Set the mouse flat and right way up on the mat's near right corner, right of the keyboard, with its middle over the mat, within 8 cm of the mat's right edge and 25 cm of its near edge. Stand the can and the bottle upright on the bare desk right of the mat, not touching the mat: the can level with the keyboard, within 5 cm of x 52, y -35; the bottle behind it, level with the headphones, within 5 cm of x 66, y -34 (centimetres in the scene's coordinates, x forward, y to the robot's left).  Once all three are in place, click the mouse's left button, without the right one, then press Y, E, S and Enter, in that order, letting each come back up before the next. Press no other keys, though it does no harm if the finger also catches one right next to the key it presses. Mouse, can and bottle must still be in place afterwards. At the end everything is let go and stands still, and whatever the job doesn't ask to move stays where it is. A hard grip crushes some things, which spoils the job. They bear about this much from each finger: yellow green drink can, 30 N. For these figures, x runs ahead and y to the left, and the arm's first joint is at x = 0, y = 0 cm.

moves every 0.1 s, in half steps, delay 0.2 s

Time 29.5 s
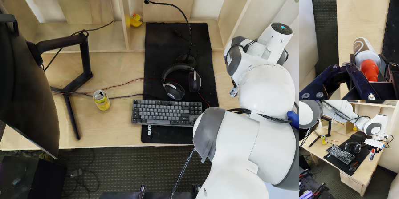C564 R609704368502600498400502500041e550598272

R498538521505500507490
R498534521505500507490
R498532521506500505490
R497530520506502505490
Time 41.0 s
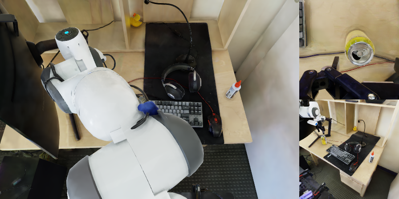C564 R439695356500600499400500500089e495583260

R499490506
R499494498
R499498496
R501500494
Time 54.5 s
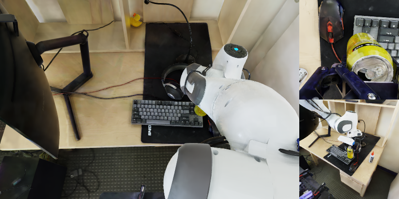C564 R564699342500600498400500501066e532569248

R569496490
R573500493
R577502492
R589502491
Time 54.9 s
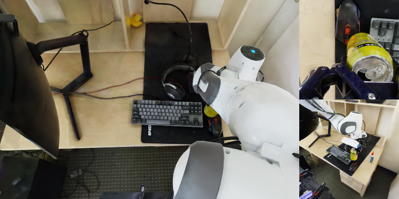C564 R575698340500600499400500501066e535569247

R570502492
R572506491
R575510491
R585512489
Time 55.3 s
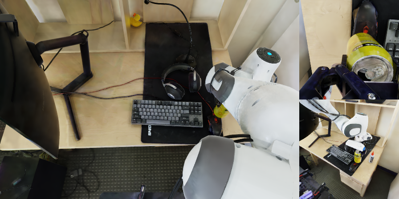C564 R586698339501600500400501501066e538571248

R569510490
R569522490
R567532492
R567540492
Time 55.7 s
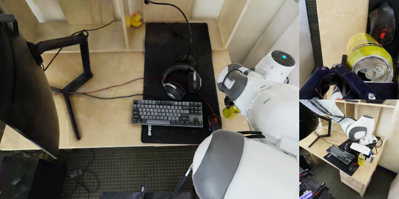C564 R597700338501600501400501501066e542573251

R559536493
R540540498
R524538503
R513538505
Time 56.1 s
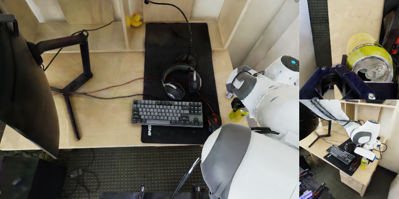C564 R606705336500600499400500501066e546577254

R511534505
R511528505
R509522506
R509518506
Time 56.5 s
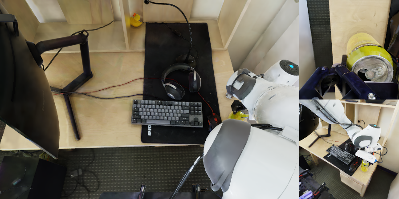C564 R607711335499600498400499501066e548580257

R509516506
R506516505
R506516505
R506512505
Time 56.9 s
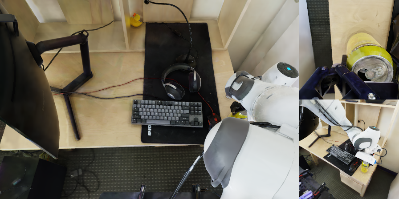C564 R607714336499600498400499501066e549582258

R506506505
R507504503
R507504503
R506504501
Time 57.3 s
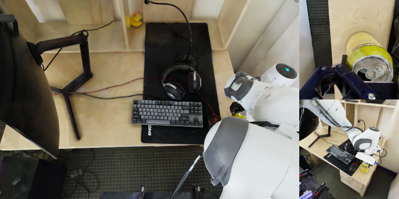C564 R608715336500600498400500501066e549582259

R503504500
hold
R499504498
R499504498500500500523
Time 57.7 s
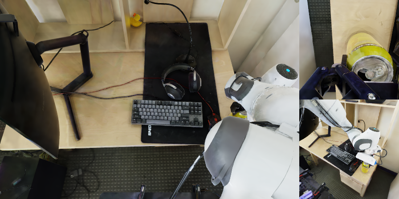C564 R608716336500600500400500500066e550583259

R499504498500500500523
R499502498500500500521
R499498498500500500512
R499492498
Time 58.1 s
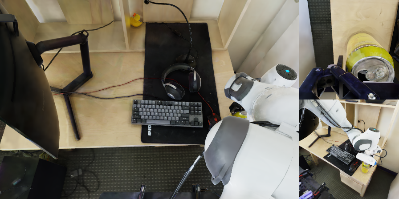C564 R608717336500600500400500500081e550583259

R498490501
R497490500
R497490500
R499490498
R499492498
R498494497
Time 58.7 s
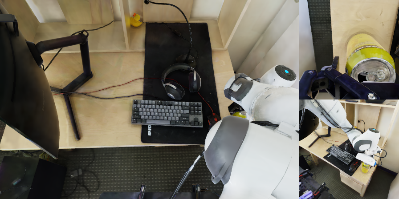C564 R609717336500600500400500500089e550583259

R498496497
R497500495
R497500495
R497500495
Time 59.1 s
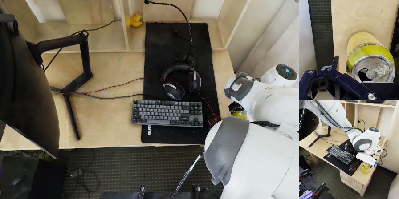C564 R609716337501600500400501500089e550583259

R497500495
R497500495
R497500495
R498500497
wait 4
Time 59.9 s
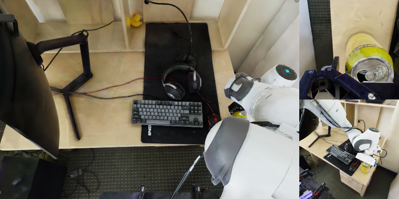C564 R608716336500600500400500500089e550582258

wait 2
R500474500500496500500
R500446500500492500500
R500432500500476500500
R502428499502462499500
R505432497500452497500
R505440494499448498500
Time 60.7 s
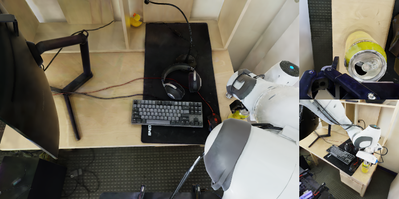C564 R608710337499600500400499494089e549580256

R498448490498446497500
R492452489498444497500
R477464485498444497500
R466472480498444497500
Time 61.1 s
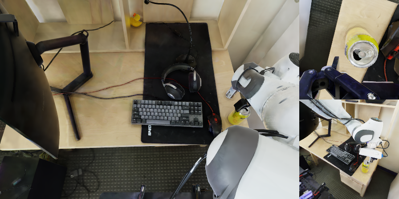C564 R607700337499600501405499468089e547576251

R458484476498444497500
R454490473500444497500
R454496473500444497500
R457500474501444494500
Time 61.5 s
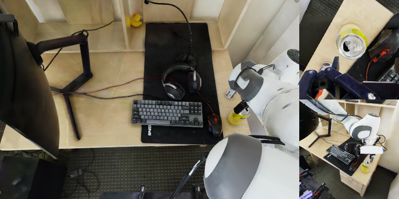C564 R601696335498600500418499443089e545572247

R459504477503444493500
R462506480503444493500
R463510482504444495500
R464512484505444494500
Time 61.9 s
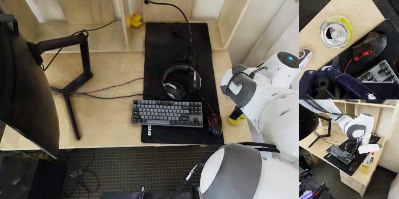C564 R592696331497600499438497422089e543569243

R467516484505444494500
R467520484505444494500
R471526486505444494500
R473530490505446494500
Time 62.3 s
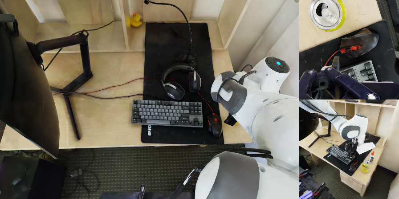C564 R585698327497600498463497407089e540567241

R476548490505456494500
R475564493505468494500
R482566495504478495500
R492570503504488495500
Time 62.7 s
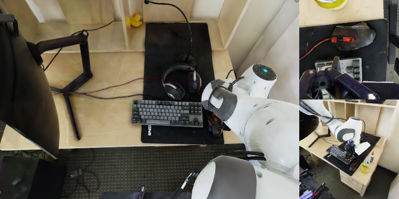C564 R578703324497600498487498401089e539567240

R502566510505492497500
R509562516505496497500
R513556518505498497500
R514548520504498495500
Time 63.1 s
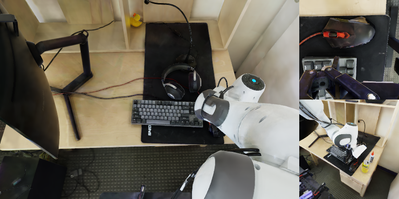C564 R574711322498600498493498400089e540568242

R514540520504498495500
R514536520504498495500
R514532520504500495500
R514532520505500497500
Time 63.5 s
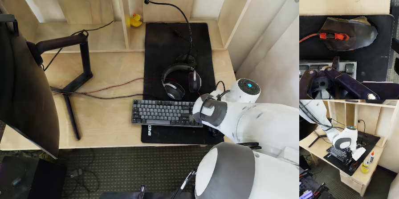C564 R574717321498600498494498400089e542570246

R514532520505500497500
R515528521504500495500
R515524521504500495500
R515518521504500495500
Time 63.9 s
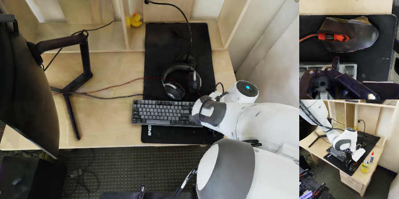C564 R574720321497600498495498400089e543571247

R515514521504500495500
R515512521504500495500
R515512521504500495500
R514512520
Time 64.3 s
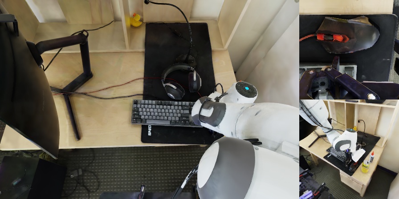C564 R574721321498600498495498400089e543572248

R510510515
R510508510
R505504507
hold
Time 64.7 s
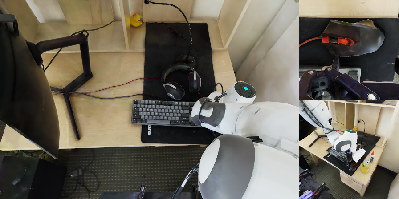C564 R575722323499600500495500400089e544573249

hold
R497496500
R498496497
R498496497
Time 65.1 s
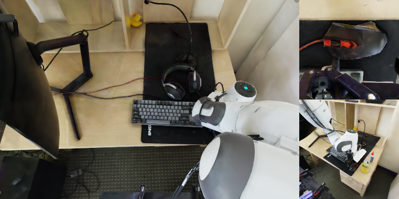C564 R576723324500600500495500400089e545574250

R499496496
R499496496
R499496496
R498496497
R498496497
R498496497
R498496497
R498496497
R498496497
R498498497
R498498494
R498500494
R498500494
